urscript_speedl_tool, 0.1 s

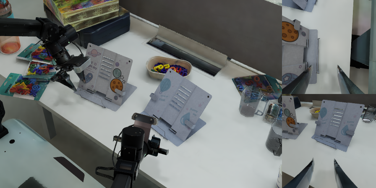R 25 930 768, 29 43 85, 95 0 -33, 39. L -224 950 1026, 46 83 -31, -54 -1 -84, 50. Camera 1054, 0 70 72, 100 -1 0

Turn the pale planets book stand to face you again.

speedl(in_tool([0.000, 0.000, 0.000, 0.00, 0.00, 0.00]), a=5) # right
rq_move(139) # right
speedl(in_tool([-0.020, 0.056, -0.050, 0.00, 0.00, 0.00]), a=5) # left
rq_move(109) # left
